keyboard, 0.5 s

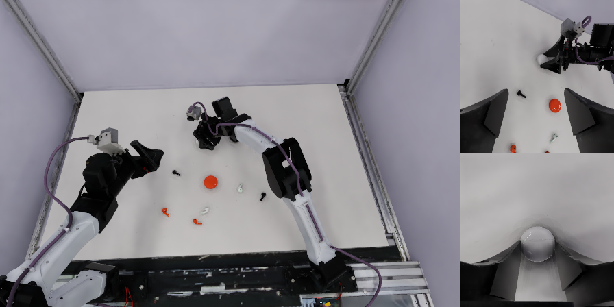R -103 899 584, -73 64 22, 29 1 96, 49. L -248 737 423, 25 32 92, 85 -52 -5, 84. Camera 918, 0 86 50, 100 0 0

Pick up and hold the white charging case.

R> d2 r40 s1 j2 x42 L> d13 f1 w12 i5 e21 j9 x84
